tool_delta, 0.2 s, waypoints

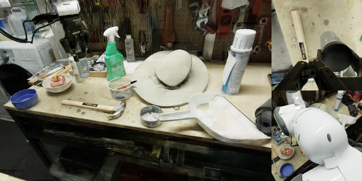R -252 247 645, -1 100 -2, 44 3 90, 50. Camera 441, -4 56 83, 100 8 0

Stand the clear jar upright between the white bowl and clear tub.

R527501522497501505459
